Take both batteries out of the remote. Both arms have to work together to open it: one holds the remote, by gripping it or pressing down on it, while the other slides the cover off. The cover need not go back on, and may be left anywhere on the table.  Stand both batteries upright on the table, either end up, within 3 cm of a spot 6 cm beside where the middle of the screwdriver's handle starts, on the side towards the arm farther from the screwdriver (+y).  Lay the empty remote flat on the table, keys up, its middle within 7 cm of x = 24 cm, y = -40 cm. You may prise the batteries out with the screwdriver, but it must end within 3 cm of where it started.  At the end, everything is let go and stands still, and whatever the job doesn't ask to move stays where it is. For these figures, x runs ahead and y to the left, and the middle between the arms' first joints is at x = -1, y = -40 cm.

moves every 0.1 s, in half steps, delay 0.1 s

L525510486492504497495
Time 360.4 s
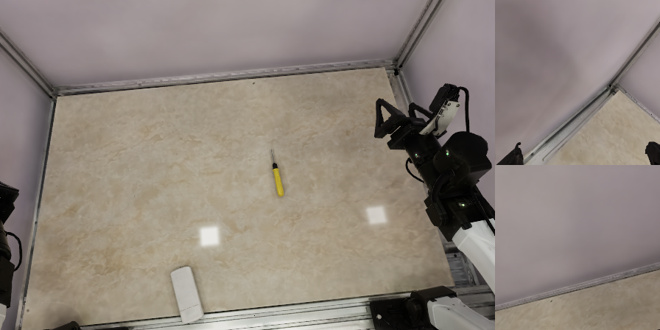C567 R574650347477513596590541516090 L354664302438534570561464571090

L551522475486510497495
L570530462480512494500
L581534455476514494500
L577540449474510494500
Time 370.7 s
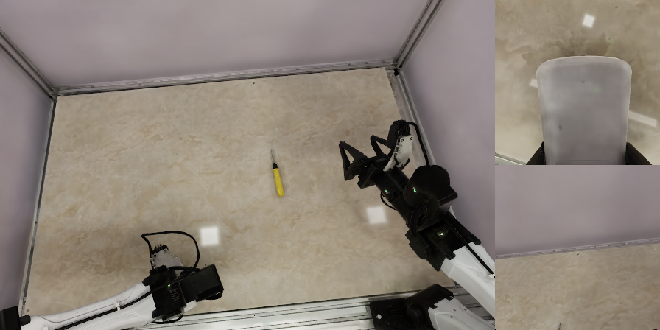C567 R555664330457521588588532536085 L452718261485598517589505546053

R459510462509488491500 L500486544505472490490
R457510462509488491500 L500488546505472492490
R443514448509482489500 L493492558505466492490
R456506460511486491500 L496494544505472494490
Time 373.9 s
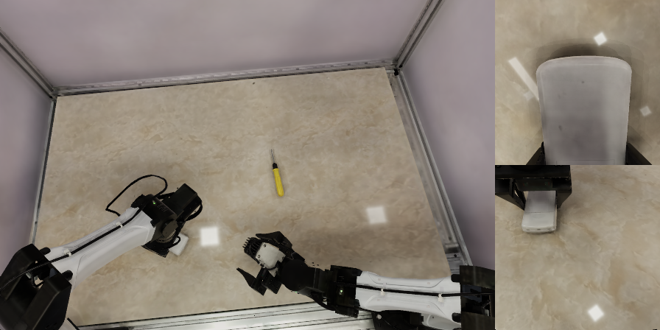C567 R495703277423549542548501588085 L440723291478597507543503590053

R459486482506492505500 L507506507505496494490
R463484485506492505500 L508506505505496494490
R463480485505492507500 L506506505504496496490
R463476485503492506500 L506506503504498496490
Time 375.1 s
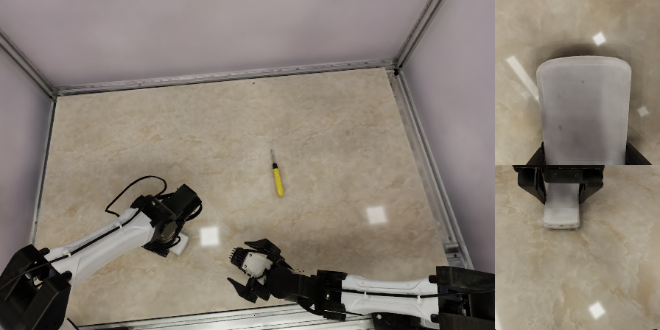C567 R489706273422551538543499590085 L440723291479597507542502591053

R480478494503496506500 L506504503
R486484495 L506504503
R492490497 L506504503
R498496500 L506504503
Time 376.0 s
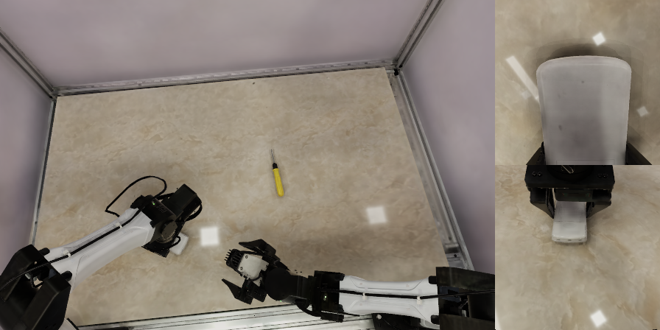C567 R487703272420548537541499591085 L440723291479597508542502591056

L504502502500500498527
hold
L497498494
L497498494
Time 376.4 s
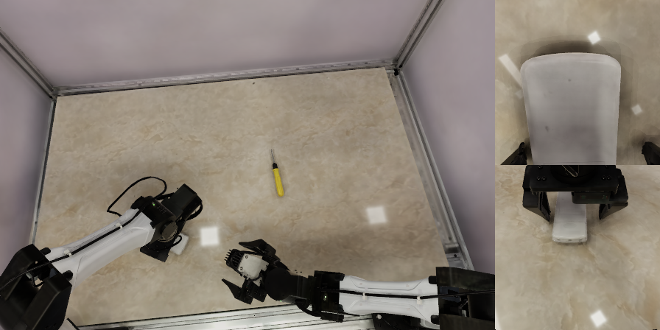C567 R487703272420548537541499591085 L441724293481598510541498591085

L497468494
L497438494
L496410496
L502390502
L494400499509512489500
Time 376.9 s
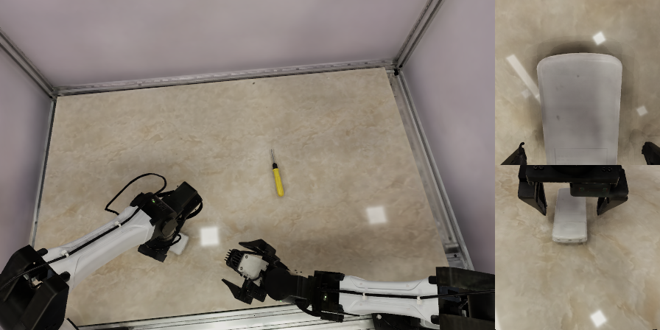C567 R487703272420548537541499591085 L441720292479598507541502591085

L485418493512522481500
L477442488515532473500
L475460490517536469500
L484472499521542466500
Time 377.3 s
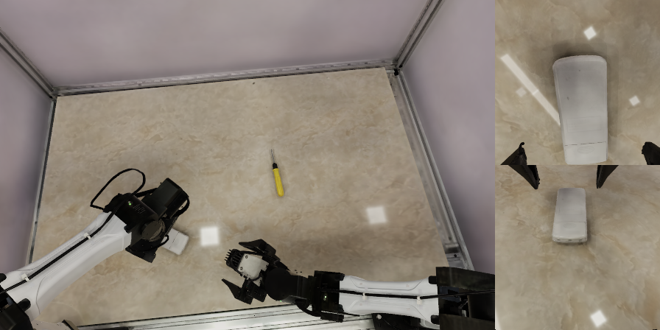C567 R487703272420548537541499591085 L438709290488598513547495588085

L493474505524544462500
L499474510526548460500
L503470512528548458500
R475510510 L505470513530548461460
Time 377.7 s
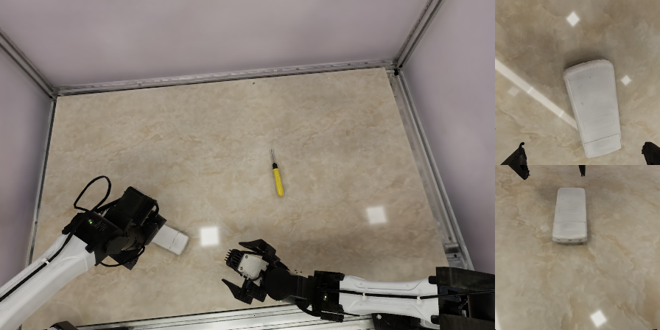C567 R487703272420548537541499591085 L432708288505598519558482579085

R448516521 L507470513530548461460
R440518522 L513472513525540468460
R427514531 L513472513525540468460
R425506533 L511470511527540468460
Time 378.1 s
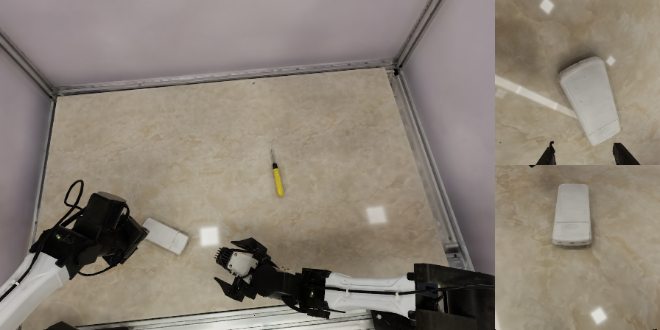C567 R481707274421550536541499591085 L430706287523594524565467568032

R429502532 L509474509525536470478
R435504528 L509470509527536472500
R448506523 L515468509525534472500
R450504521 L513472509525532474500
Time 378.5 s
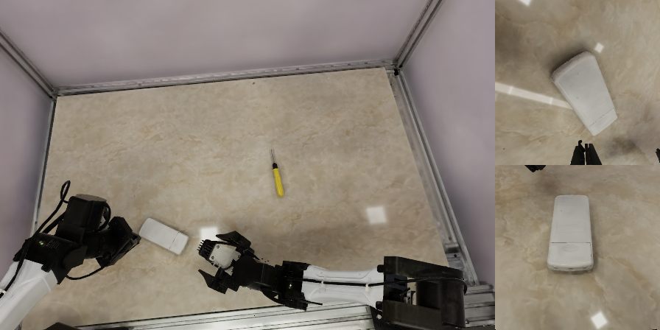C567 R471709278421549537542499591085 L428706287536590525568456558000

R456504522 L511472507522528478500
R464506519 L513472507522526480500
R479506514 L509470507524528476500
R487506509 L505470507527532472500
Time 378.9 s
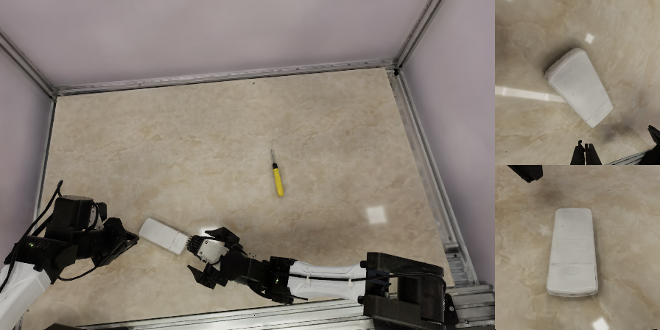C567 R464710281420547537542499591085 L427705286545585525569448551000

R495504506 L504470504527532472500
R495502506 L506468503529536471500
R495502506 L508468499529538471500
R495504506 L507472495525538470500
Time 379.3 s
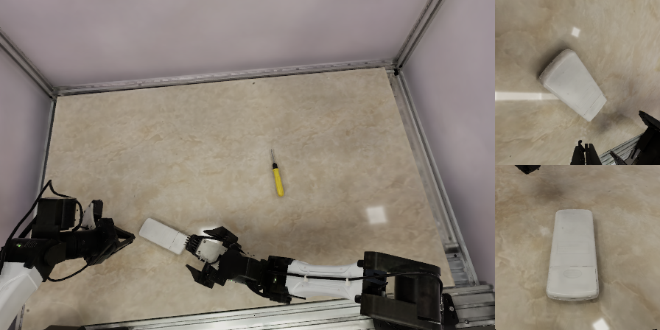C567 R464710281420547537541499591085 L425703287556578527567438540000

R497504506 L511480493518530476500
R502506504 L515482493514524481500
R502506502 L518480496513518487500
L516480499513512489500
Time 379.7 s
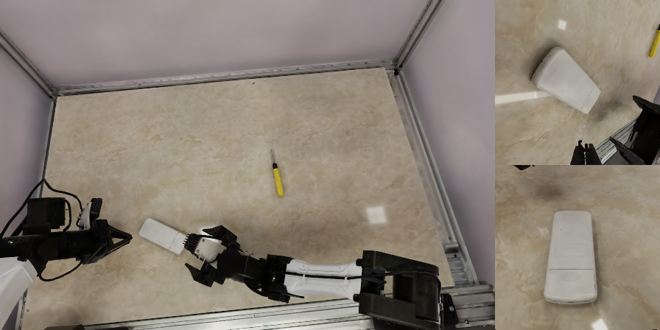C567 R463710282420548537541499591085 L424702286565572524566431530000

L512482501511510491500
L512484501509508491500
L510486503509506493500
L506488503507504495500
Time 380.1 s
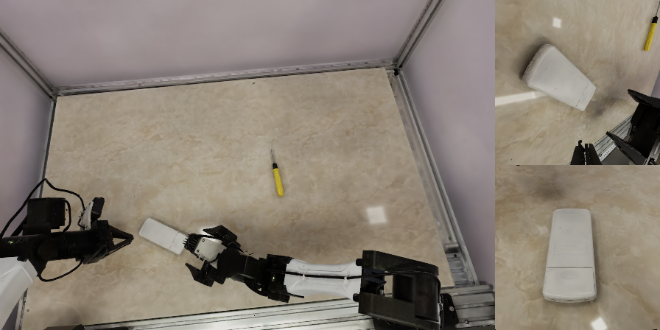C567 R463710282420548537541499591085 L425701286567570523565429526000

L502492502
L500494504
L500496504
hold
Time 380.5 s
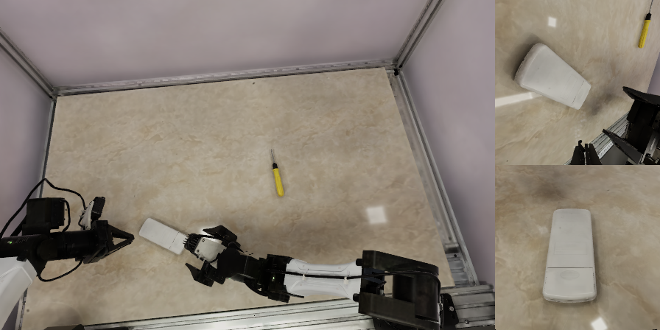C567 R463710282420548537541499591085 L426700286569568523564427524000

hold
hold
hold
hold
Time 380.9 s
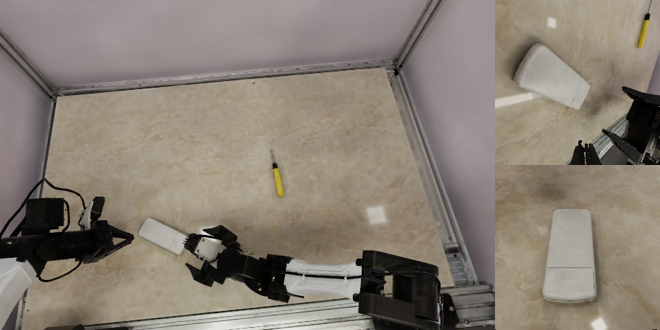C567 R463710282420548537541499591085 L426700286569568524564427524000

hold
R475516506
R455530512
R455530512
R461536512498502500500
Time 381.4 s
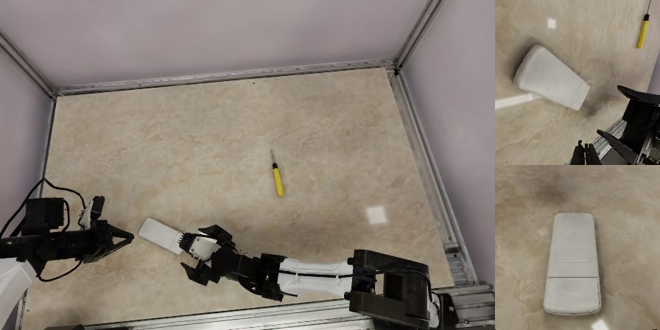C567 R459713283420548537541499591085 L426700286569568524564426523000

R467526513
R462518515
R471516513
R483520510
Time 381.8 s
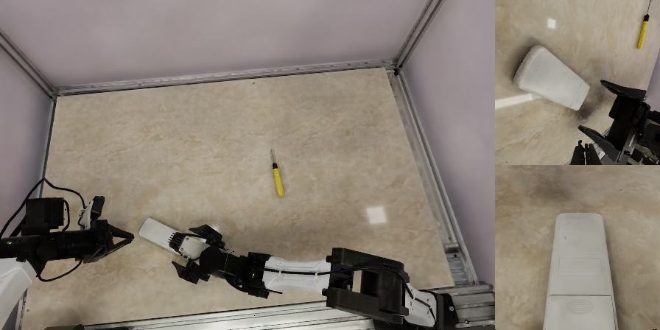C567 R453717284420548537541499591085 L426700286569568524564426524000

R489520509
R491520509
R493514507
R493510507
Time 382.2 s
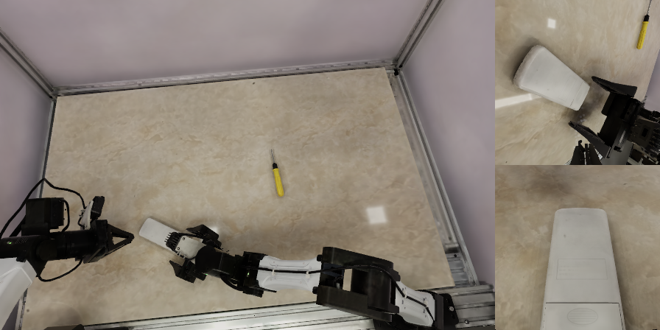C567 R451721285421549537541498591085 L426700286569568524564426524000

R493508507
R491508509
R493510509
R493504507
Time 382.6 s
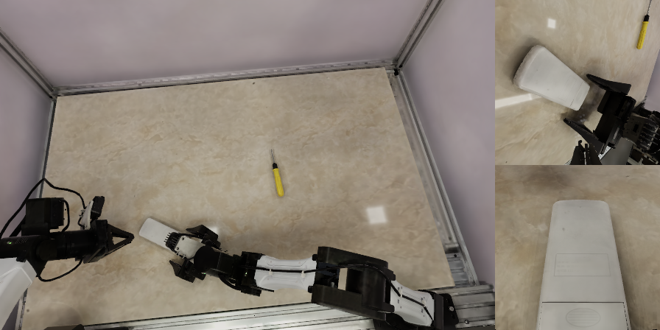C567 R450724285421550537542498591085 L426700286569568524564426524000

R495496506
R497496506
R498496504
R498496504
R498496504
R498496504
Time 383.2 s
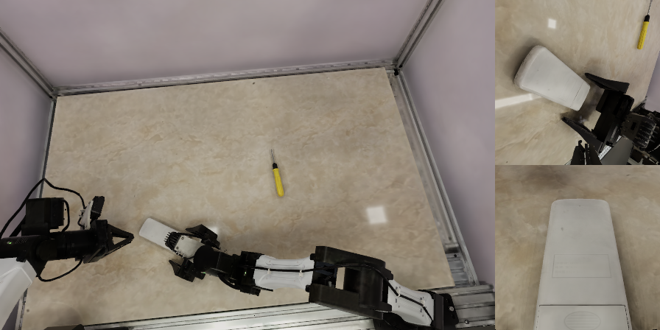C567 R449724285421549537542499591085 L426700286569568524564427524000

R500496504
R500496504
R500496502
hold
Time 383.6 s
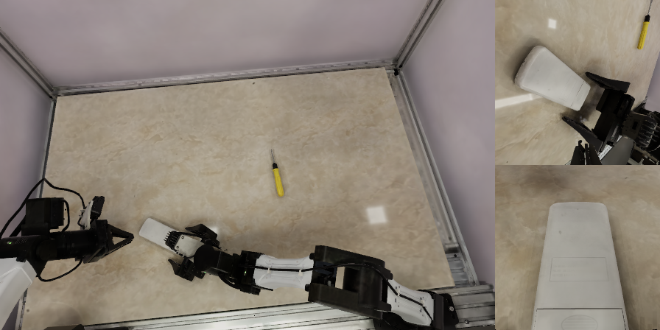C567 R449724286421548537542499591085 L426700286569568524564427524000

hold
hold
R500500498500500500460
R500500498500500500460
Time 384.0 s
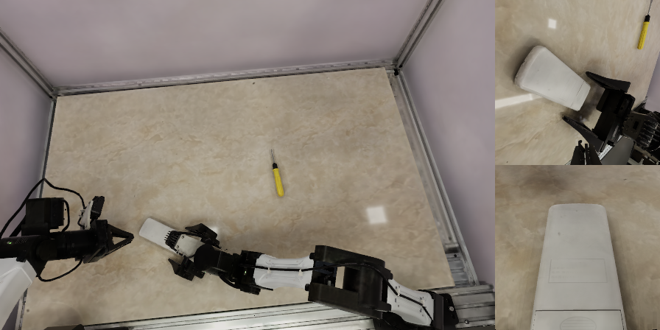C567 R449724286421548537542499591078 L426700286569568524564427524000

R500500498500500500469
R500500498500500500487
R500500498500500500487
R500500498500500500487
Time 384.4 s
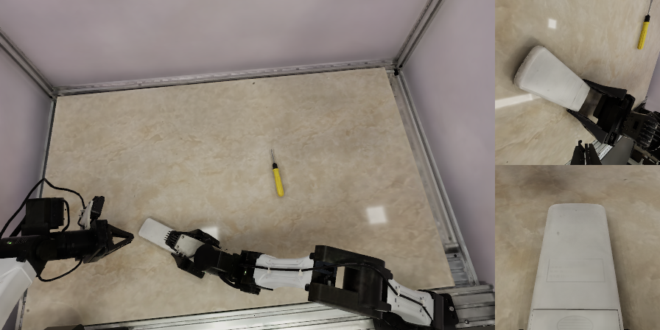C567 R449724286421548537542499591053 L426700286569568524564427524000

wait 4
R500476500
R500452500
R502446502500490498490
R503442506500480498490
R503446508500464498490
R503452514502452500490
R505456514504444500490
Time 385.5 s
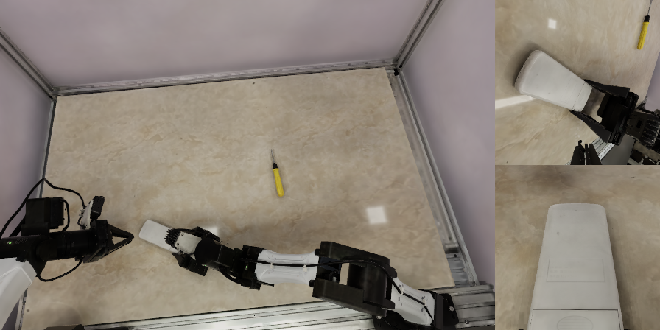C567 R450723287419551530535501594053 L426700287569568524564427524000

R503460506504438502490
R502462496504434500490
R499466490504432500490
R499470488504430500490
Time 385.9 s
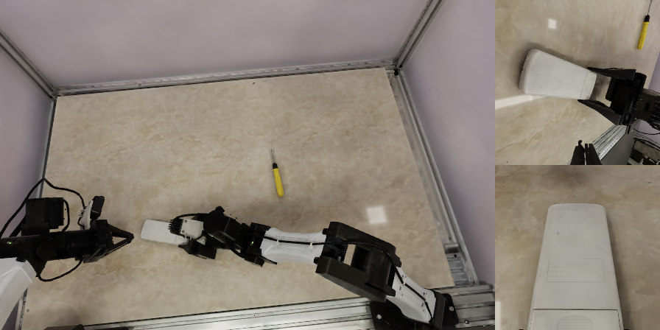C567 R452722292415552510512502599053 L426700287569568524564427524000

R499478486504428500490
R505498484502432498490 L518518498
R512518479501438494490 L532530497
R517526473499450494490 L537536495
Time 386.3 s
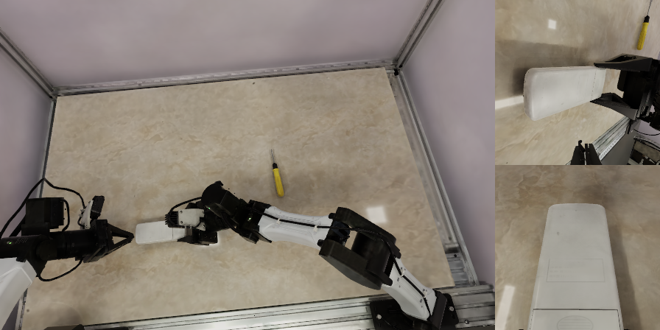C567 R450717295415550487485499599053 L427700287569568525564427523000

R515522471497464494490 L533544491
R513514473496474498490 L526540496498494502500
R508506481498482500490 L524536498498494502500
R503500488498488502490 L520534498
